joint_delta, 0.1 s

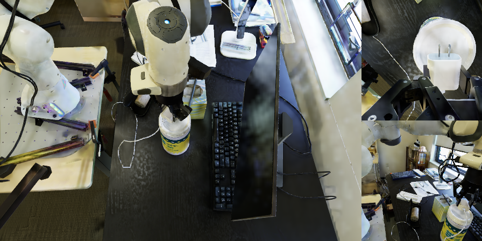R joints 61 69 -102 -131 67 93 61, 433 -197 261, -3 4 -100, 76 -65 -4, 42. Camera 442 -538 880, 3 45 -89, 100 -7 0

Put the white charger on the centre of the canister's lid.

R515526512493532518521460
